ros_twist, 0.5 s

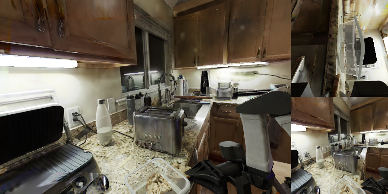R 385 1 1, 69 71 -14, 16 4 99, 20. Camera 282 419 393, 56 -81 -18, -83 -56 -6

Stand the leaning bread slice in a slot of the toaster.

twist: {linear: {x: 0.002, y: 0.000, z: 0.018}, angular: {x: -0.01, y: -0.01, z: 0.00}}
gripper: {position: 0.015}
